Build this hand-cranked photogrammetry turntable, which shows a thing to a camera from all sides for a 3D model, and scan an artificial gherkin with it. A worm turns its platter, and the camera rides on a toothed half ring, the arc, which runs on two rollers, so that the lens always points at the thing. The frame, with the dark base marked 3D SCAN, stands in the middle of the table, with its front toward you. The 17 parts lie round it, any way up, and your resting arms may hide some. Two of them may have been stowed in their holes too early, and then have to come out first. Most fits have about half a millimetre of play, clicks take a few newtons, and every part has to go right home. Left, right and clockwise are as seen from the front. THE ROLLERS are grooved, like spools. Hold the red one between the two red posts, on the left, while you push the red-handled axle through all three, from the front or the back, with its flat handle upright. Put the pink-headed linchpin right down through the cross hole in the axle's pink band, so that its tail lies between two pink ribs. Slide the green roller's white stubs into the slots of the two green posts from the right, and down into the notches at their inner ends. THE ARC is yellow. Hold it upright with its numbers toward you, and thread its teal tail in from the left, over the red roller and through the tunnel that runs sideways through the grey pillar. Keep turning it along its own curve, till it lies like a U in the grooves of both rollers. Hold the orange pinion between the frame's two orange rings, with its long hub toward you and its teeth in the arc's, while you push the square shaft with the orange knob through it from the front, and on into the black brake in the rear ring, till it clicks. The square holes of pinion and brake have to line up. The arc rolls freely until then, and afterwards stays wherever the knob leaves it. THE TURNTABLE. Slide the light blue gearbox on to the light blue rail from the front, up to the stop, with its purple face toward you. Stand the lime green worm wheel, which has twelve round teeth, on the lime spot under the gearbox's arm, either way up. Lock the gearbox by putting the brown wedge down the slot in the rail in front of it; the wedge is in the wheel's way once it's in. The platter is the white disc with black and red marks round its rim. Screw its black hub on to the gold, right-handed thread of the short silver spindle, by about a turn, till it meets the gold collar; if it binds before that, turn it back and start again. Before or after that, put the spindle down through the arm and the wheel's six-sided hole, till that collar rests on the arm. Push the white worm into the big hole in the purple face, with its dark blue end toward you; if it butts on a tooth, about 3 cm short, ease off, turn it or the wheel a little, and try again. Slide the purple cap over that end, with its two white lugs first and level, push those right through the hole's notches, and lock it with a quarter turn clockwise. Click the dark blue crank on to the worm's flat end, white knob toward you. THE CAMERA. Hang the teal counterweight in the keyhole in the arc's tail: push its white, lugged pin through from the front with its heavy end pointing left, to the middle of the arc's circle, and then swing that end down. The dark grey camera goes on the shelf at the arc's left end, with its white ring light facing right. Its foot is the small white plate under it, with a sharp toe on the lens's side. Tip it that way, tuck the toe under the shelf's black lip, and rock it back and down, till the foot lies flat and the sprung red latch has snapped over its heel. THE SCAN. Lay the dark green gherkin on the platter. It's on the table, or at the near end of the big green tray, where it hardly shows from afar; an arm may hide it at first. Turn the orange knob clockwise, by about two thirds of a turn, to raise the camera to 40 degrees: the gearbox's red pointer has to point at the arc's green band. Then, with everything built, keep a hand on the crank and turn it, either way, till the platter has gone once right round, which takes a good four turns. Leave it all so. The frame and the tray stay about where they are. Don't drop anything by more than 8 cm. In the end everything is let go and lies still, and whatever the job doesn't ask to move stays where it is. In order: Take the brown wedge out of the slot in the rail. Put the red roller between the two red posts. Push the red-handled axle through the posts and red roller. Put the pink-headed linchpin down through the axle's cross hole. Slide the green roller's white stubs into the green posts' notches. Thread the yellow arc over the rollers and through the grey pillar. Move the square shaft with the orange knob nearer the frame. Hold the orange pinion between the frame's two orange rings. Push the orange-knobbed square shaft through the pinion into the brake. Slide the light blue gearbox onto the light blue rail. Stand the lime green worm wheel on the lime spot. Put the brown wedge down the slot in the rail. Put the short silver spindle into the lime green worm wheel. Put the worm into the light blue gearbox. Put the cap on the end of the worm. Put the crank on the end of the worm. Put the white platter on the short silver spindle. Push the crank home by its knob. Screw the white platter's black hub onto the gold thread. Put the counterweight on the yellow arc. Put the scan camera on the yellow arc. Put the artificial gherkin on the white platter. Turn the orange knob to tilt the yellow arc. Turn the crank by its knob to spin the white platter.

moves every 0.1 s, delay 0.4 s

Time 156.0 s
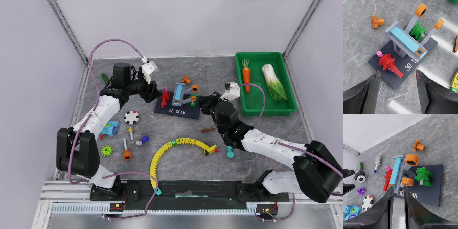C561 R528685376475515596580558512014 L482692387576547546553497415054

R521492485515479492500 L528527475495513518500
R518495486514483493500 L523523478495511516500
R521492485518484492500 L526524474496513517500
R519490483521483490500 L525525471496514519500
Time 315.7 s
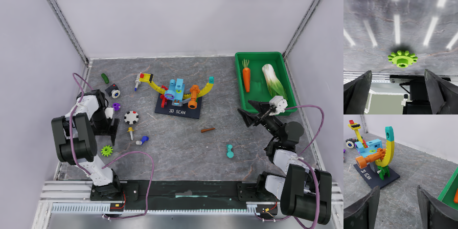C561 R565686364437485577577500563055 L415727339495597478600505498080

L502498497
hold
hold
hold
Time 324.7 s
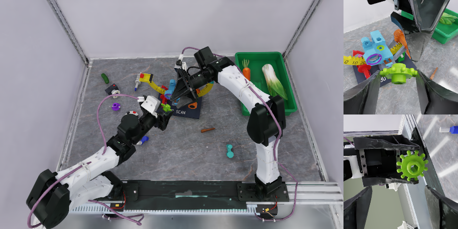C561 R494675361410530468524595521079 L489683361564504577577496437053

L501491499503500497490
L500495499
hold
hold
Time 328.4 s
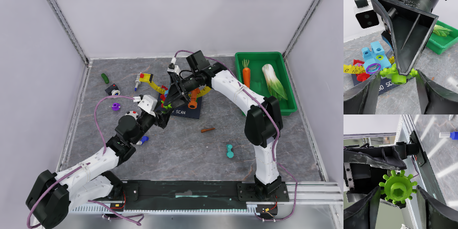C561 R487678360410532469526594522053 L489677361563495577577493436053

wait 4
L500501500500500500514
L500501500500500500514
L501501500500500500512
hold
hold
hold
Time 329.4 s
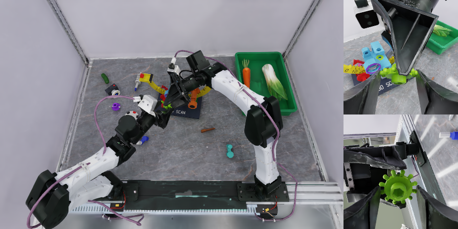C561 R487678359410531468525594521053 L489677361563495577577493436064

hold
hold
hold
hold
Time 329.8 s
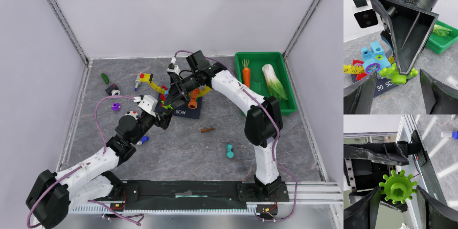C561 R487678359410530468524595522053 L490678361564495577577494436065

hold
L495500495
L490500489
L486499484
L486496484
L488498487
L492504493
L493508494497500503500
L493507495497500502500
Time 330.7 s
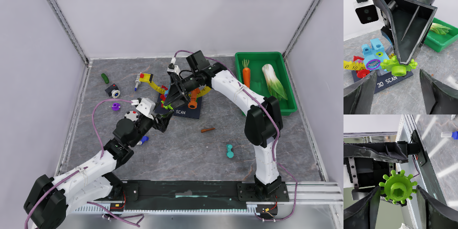C561 R487678359410530468524595522053 L487677357564493577576493436065

L492506493
L492504492
L491504492
L493504495
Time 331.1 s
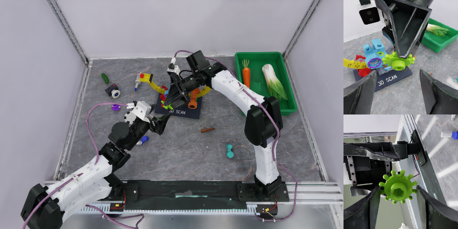C561 R487678359410530468524595522053 L485677355564493577576493436065

L495504497
L497505500
L498505500
L498504500
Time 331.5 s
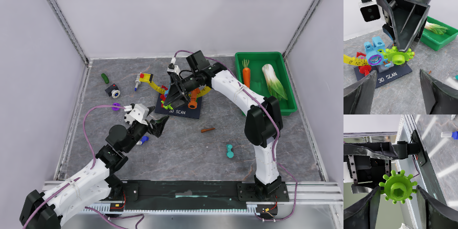C561 R487678359410530468524595522053 L483677352564493577576494436065

L498504500
L498503500
L499502500
L499500499
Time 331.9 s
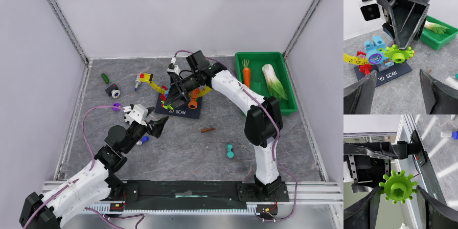C561 R487678359410531468525594522053 L483677352564494577576494436065

hold
hold
hold
hold
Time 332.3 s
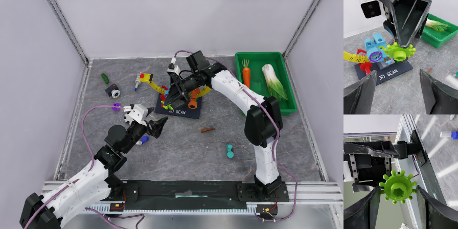C561 R487678359410531468525594522053 L482679352564495577576494436065

hold
R501500509504502496490 L488493506502499497500
R502502517508503493490 L476486512505499494500
R503503522511504490490 L469480515506499491500
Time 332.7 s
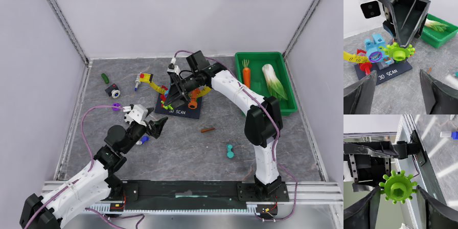C561 R487678359410531468525594522053 L482678352564495576576494435065

R505510518512503488490 L470478514508502491500
R507516513512503486490 L474477512509506492500
R507519510512502486490 L476479512509508494500
R508520509513502486490 L475486511509509497500
R508519508514501486490 L476493509508510500500
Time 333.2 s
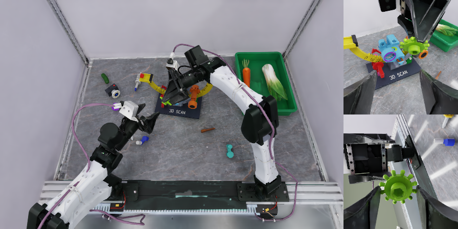C561 R486677365412539474530590531053 L471677359558491581581491441065

R508518507514501486490 L476495507508510501500
R508517509514500486490 L476501503507509503500
R508518510515501486490 L476503500507509504500
R509518511515501487490 L476507498506508505500
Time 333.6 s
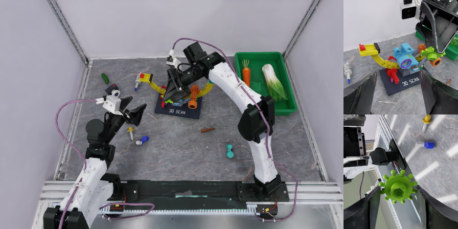C561 R488681368417552481542581540053 L458675366557485581581491442065

R510519510515501486490 L477514495505507505500
R511517511515501486490 L479520492505506506500
R511515511515500487490 L482523490505506506500
R513515513518500486490 L491512492505505505500
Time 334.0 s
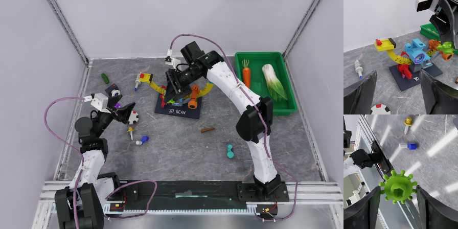C561 R489685370424564489551569551053 L447679369559485580580493440065

R514515516520501484490 L499500494506505504500
R516516518523501483490 L505491496506504504500
R518516519524501482490 L503492498504502502500
R520515521525501482490 L501495500
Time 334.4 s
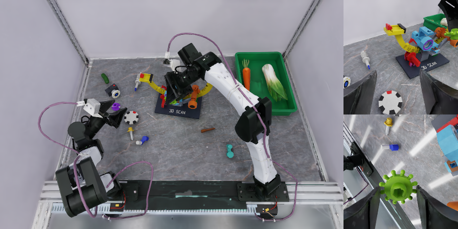C561 R491690372432574498558555559053 L439688367561488578578494438065

R521507525528501483490 L501495500
R520500525527501486490 L500496501
R518496524525501489490 L500496501
R516494521521501492490 L500497501
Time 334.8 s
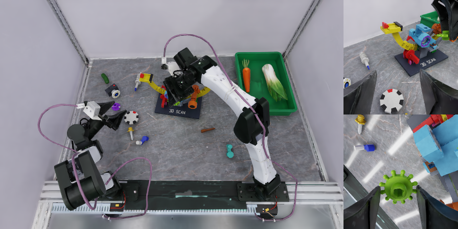C561 R495699375448585509566533567053 L440687366564487575576499435065

R513494519519501493490 L500498501
R509491515515501496490 L500498501
R506488513512501499490
R505486513509502501490
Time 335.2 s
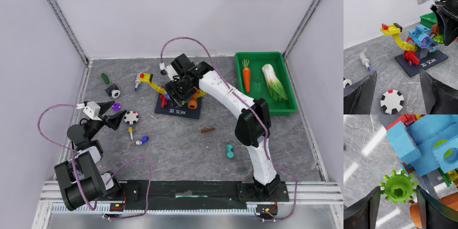C561 R500704380460589523568511572053 L440686366564486575576499435065

R506487512508502502490
R506489513507502502490 L499500502
R505491514506502502490 L499500502
R504491512506502502490 L499500502
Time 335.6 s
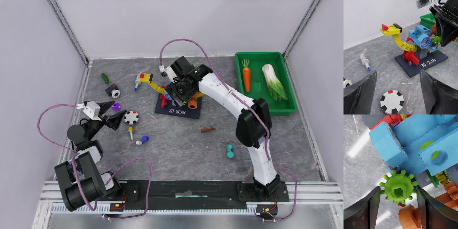C561 R501706382465589529568503573053 L440686366564486575576500435065

R504491510505502501490 L499500502
R504491510505502502490 L499500501
R505491510505503502490
R505491510505503501490
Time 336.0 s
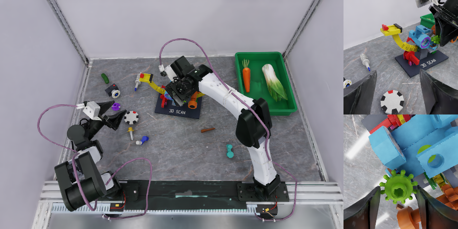C561 R501706383464588530567502574053 L440686366564486575576500435065

R505491510505503501490
R505492509504502501490
R504493507503502501490
R504493504502501501490
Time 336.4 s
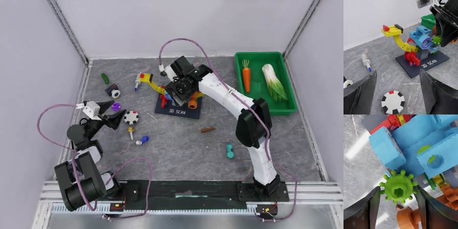C561 R501706383464588531567501574053 L440686366564485576576500436065

R502494501
R500495499
R500496498
R500499498
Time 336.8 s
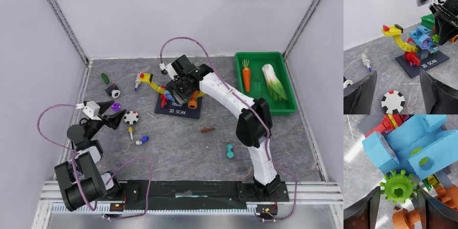C561 R502705386464587534569500573053 L440686366564485576576500436065

R500502498
R500503498
R500503498
R500503498
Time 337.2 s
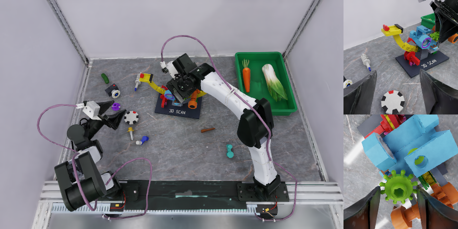C561 R502703386464586535569499572053 L440686366564486576576500436065

R500502498
R500502498
R500502499
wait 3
R499501501
R499502503
R499503505501500500490
R499503507
R499504509
R499505510
R499505512
R499506513
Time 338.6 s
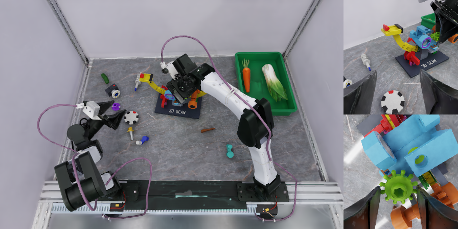C561 R502704386464586535569499573053 L440686366564486576576499436065

R498508513
R497511512
R496512511
R496511510
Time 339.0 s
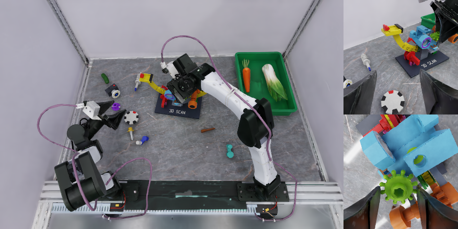C561 R503704387464586535568499573053 L440686366564486576576499436065

R497511510
R497510509
R497510509
R497510509
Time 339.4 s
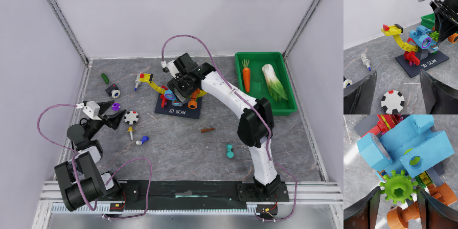C561 R503704387464586536568498573053 L440686366564486576576499436065

R498509508
R498504506
R499500503
hold
hold
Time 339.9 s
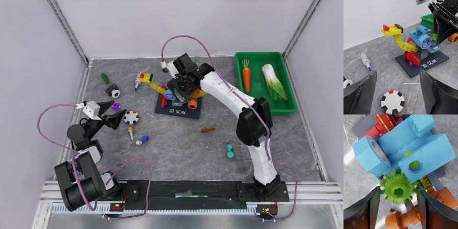C561 R502706389464586535569498573053 L440686366564486576576499436065

R499500500500500501514
R500500500500500501506
hold
hold
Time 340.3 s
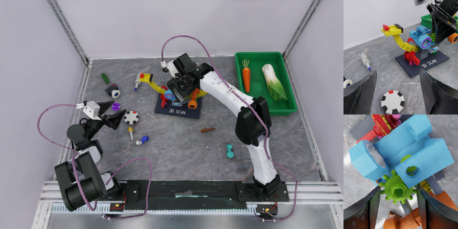C561 R502706390464586536569498572053 L440686366564486576576499436065

R500501498
R500501497
R500501497
R500501498
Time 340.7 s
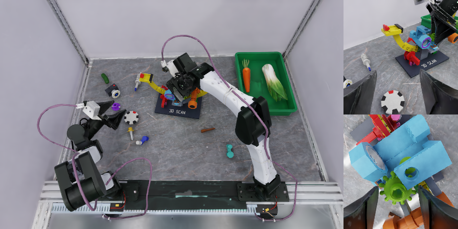C561 R502706390464586537569498572058 L440686366564486576576499436065

R501501498
R501501498
R501501498
R501501498
R501501498
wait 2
R499497500
R499497500
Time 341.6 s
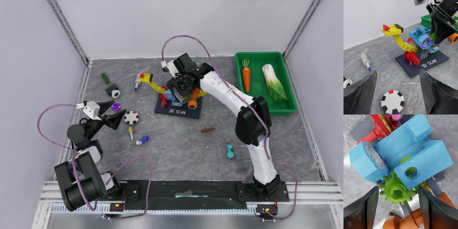C561 R502707390464586536569499572058 L440686366564486576576499436065

R499497500
R499497500
R499497500
R499497500
R499497500
R499497500
R500497500
R499497500
R500497501
R500497500
R500497501
R500497500
R500497500
R500497501
R500497501
R503489497
R507480493
R511473489
R514469486
R512479489
R509491493
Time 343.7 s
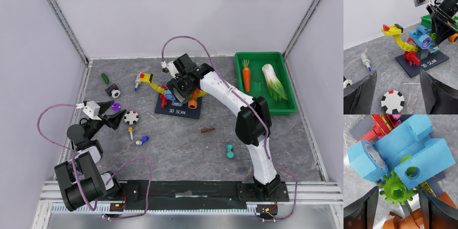C561 R502706390463586536569499572058 L440686366564486576576499436065

R506501496497500498500
R505505497497500497500
R504505498498500498500
R504504499
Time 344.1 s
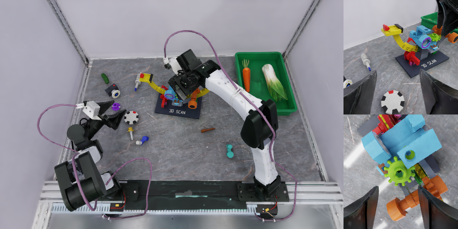C561 R504697387462584538569498572058 L440686366564486576576499436065

R503504500
R503503500
R502503501
R501502502
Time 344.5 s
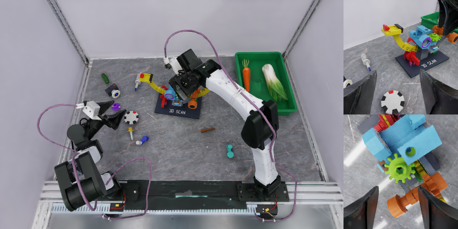C561 R505697386462585537569498573058 L440686366564486576576499436065

R501502502
R500502502
R500503501
R499503500
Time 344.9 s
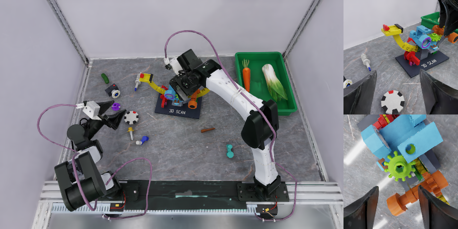C561 R506697386463586537569499572058 L440686366564486576576499436065

R499503500
R499503500
R499503500
R499503500
R499503500
R499503500
R499503500
R499503500
R499503500
R499503500
R499502500
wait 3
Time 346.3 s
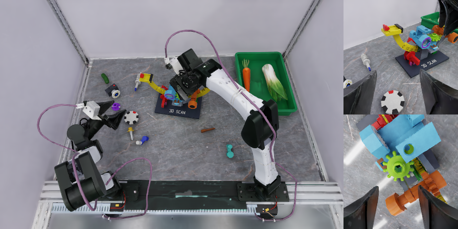C561 R506697386463586537569498573058 L440686366564486576576499435065

hold
R498502498499506500477
R497504496498511499477
R497505496497514499484
R498507495497519499500
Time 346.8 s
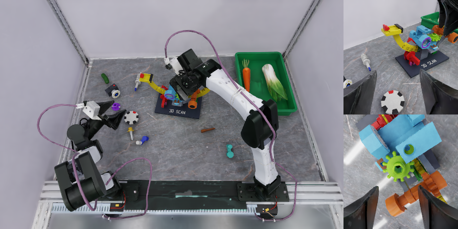C561 R506698386463586537569498573058 L440686366564486576576499435065

R497506494497522499500
R498506495498518499500
R500508496498513499500
R502507498499508499500
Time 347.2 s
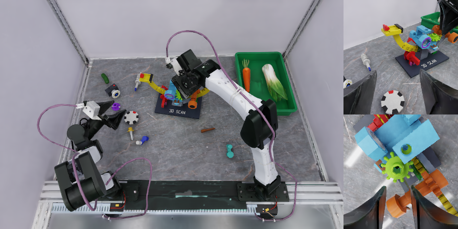C561 R506699386467586538575500566035 L440686366564486576576499435065

R502509498499505498500
R502511498500503498500
R501509498
R501510498
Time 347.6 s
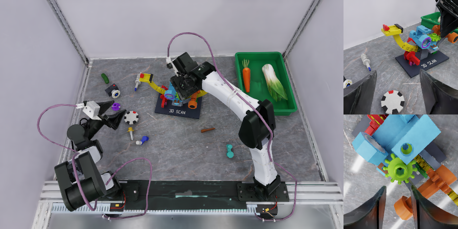C561 R505700385472587541583501556035 L440686366564486576576499435065

R500508499
R499505499
R501505501
R503504502
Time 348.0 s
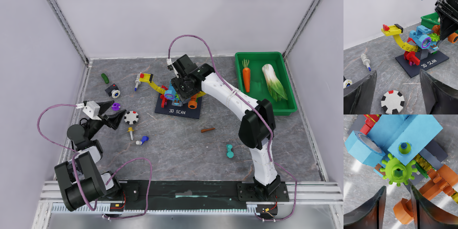C561 R505704385474588540584500555035 L440686366564486576576499435065

R504504502500501499500
R504503504500499499500
R503503505500496499500
R502503507500494499500
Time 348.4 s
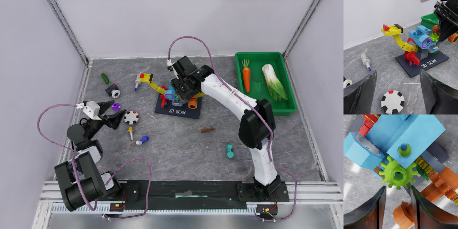C561 R505705386473587541584500555035 L440686366564486576576499435065

R502501509500492499500
R502498511500492500500
R502495512500492500500
R502494510500493500500
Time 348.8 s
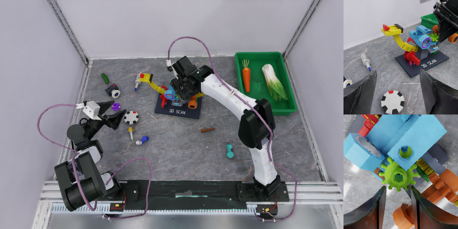C561 R505706386473587540582500557035 L440686366564486576576499435065

R502494508500493500500
R502495506499493499500
R502495506499492499500
R502496506499491499500
